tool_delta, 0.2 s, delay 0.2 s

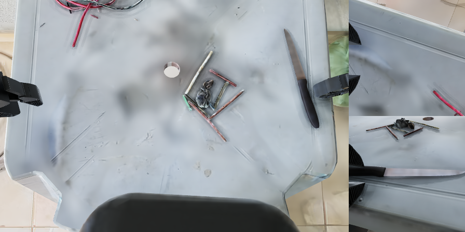R 329 826 226, -75 64 -14, 63 77 12, 20. L -257 743 176, 29 95 10, 90 -31 29, 42. Camera 851, 2 98 20, 100 -2 0

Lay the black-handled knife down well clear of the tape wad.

R500470451476500500522 L500500500500500500501
